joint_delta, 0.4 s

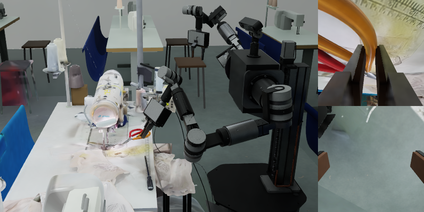R joints 54 30 -10 -115 131 112 19, 289 -504 210, 1 -2 -100, 66 -75 2, 74. L joints 8 75 -32 -93 137 -118 -76, 653 336 56, 53 21 -82, -38 93 0, 8. Torso joints 372. Base. Head 16 36. Camera 663 1980 830, -5 -93 -36, -100 5 0

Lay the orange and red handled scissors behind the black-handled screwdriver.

L500494486606579387333492 B500500500 E500500
